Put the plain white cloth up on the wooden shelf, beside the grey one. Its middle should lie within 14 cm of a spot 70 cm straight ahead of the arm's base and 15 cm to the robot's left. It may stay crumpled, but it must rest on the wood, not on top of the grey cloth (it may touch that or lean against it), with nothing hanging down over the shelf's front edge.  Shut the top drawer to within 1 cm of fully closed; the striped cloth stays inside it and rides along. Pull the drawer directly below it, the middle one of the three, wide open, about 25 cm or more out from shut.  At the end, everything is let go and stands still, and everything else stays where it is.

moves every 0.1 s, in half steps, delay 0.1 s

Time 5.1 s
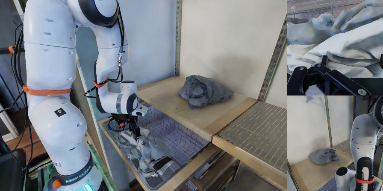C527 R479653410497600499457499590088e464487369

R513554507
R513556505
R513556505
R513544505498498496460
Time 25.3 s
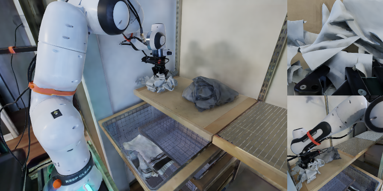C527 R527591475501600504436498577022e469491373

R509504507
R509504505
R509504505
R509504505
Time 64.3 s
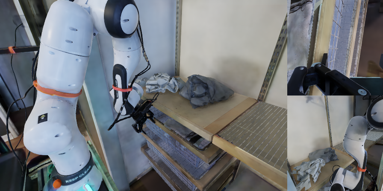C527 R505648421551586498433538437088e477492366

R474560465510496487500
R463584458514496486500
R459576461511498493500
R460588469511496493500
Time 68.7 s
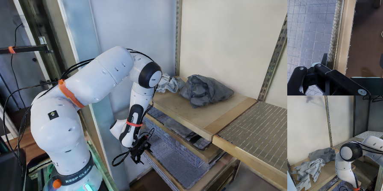C527 R496703410551586494431537437088e495538387

R386490427484510536500
R380488422484512538500
R373486419483512540500
R386486427486510536500
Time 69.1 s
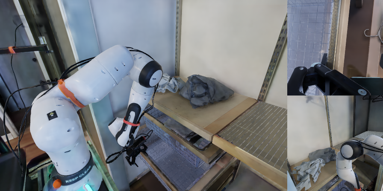C527 R486702404541590485425524439088e496537386

R382482424484512536500
R378478422482514538500
R369474417481516541500
R363472414479516543500
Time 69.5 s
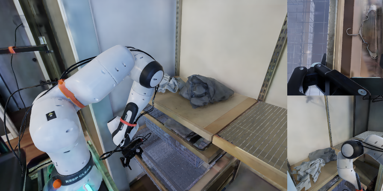C527 R476702397530592476420510441088e497536385

R363470414481516543500
R365468416481516543500
R378470424484514536500e512492480
R393474434487514530500e510492483
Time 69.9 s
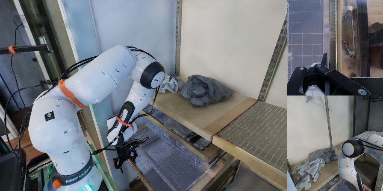C527 R463700389514593465416492446088e498536383

R406476443493512525500
R413478448494510521500
R417478450494508521500
R417478450494510521500
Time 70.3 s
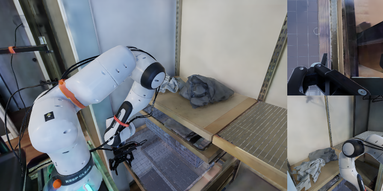C527 R458700386510592462416488447088e498537383

R420472455496510519500
R423466459496510519500
R430454468498508516500
R435444478498508514500
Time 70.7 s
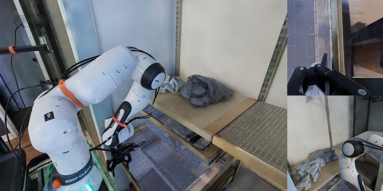C527 R455699384507592461415485449088e499536383

R445422493500506514500
R454402504499506512500
R468378516501504510500
R483362522501502506500
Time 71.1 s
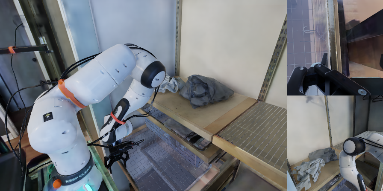C527 R451692387502592460415481451088e498531381

R499352528
R509346527
R509380507
R504418483
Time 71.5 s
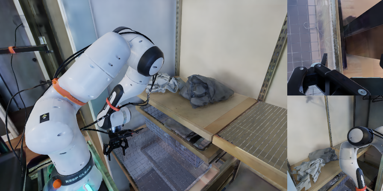C527 R452674397501592461415481451088e495518376

R496452466
R487472461
R482480466
R482480470
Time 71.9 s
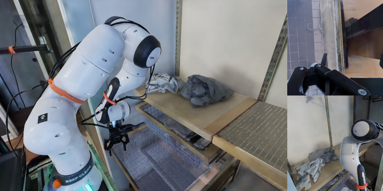C527 R453672396502592461415481451088e493512374

R487482475
R492484485
R497490494
R498494502
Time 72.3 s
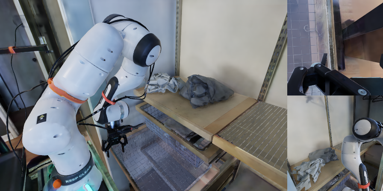C527 R451669392502591459415480451088e493511372

R499500506
R497502506
R497504506
R497504504
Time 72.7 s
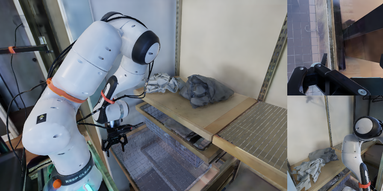C527 R452669393502592460415480451088e492509372

R498504502
R498504500
R498504500
R500504500
R500504500
R500504500
R498504500
R498504500
R498504502
R498504502
R498504502
R498504502
R498504502
R500502502
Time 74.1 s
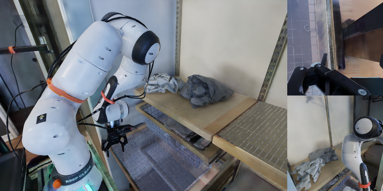C527 R451669392501592460415480451088e492510372

R500502504
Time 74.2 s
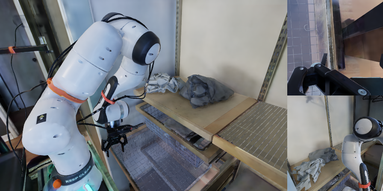C527 R451669393501592460415480451088e492510372

done
